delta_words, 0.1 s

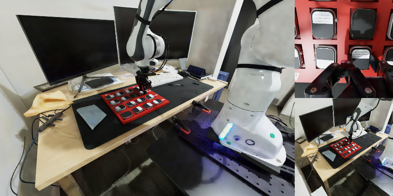R -26 342 649, 0 100 0, -61 0 79, 40. Camera 368, 0 52 86, 100 -1 0

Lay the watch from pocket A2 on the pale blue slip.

R up 5 tipaway 0 close 12
